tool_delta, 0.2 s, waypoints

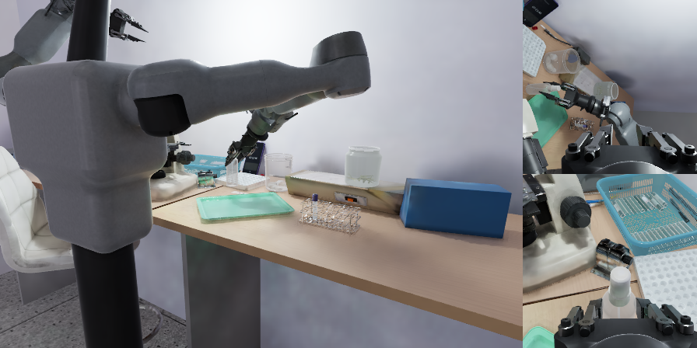R -108 223 1152, -51 70 50, 71 1 70, 40. L -388 -205 1164, 90 41 -14, 39 -91 -12, 32. Camera 336, 0 22 98, 100 0 0

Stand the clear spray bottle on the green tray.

R485513468494501505460 L500500500500500500499
